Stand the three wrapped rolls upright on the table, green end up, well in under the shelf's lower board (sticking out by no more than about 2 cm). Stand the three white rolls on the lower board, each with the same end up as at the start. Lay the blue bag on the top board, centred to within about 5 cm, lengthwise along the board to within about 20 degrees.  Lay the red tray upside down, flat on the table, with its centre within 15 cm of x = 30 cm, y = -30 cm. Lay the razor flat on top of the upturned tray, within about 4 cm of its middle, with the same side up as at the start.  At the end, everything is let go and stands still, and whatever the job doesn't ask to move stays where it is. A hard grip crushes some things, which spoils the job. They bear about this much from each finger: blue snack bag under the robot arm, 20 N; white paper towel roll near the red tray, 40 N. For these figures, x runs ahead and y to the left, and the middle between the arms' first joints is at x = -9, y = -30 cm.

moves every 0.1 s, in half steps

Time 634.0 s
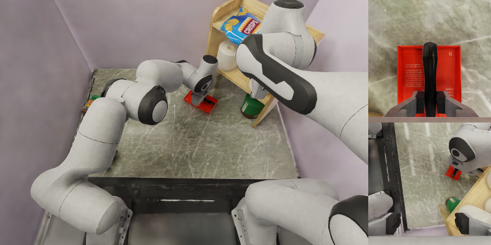C559 R566636370502600498513502599077e580570252 L534727425500600499443499418015e465623343

L502500503
hold
hold
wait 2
L478496478
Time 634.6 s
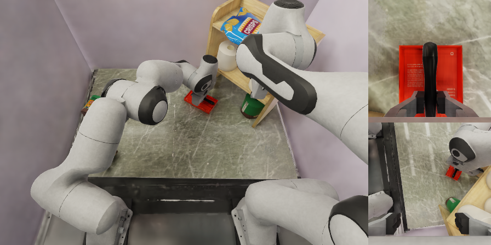C559 R566636370502600498513502599077e580570252 L534727425500600500443500418015e465623343

L456492456
R492530514505490493460 L430484434
R486560527509480483460 L406472418498498501500
R477596544513466471474 L379448415498494504500
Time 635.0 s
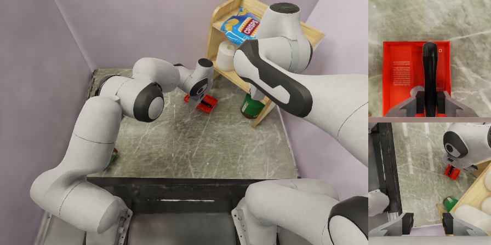C559 R566639371507600503510497599033e580570253 L528728420502600500444501417015e461617342

R469622555512456465500 L360428417498490504500
R464638565512452461512 L346416418498486504500
R462644570509450460500 L340410419499484503500
R462646575509452460500 L341410416499482503500
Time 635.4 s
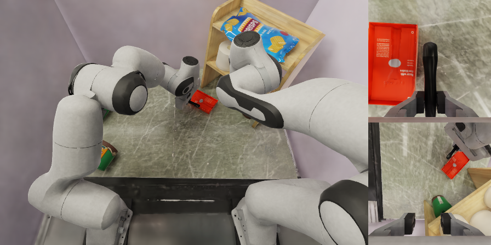C559 R561657379526595516483488598036e577568261 L509719414501600500449500414015e451601336

R462644578510454462500 L343414415498482501500
R464644578511456463500 L346416413498482501500
R464644578511456463500 L349418414498484501500
R462646578510458466500 L350420416500486500500
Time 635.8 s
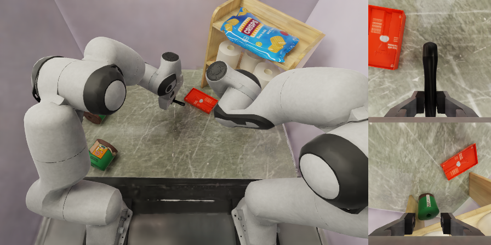C559 R557676387541585534456486589036e574568280 L488708406500600500459500409015e442586325

R459644581510458466500 L351420418500486500500
R455642591511458468500 L351420418500486500500
R456644595511460468500 L352422419500486500500
R457646597512462465500 L352422419500488500500
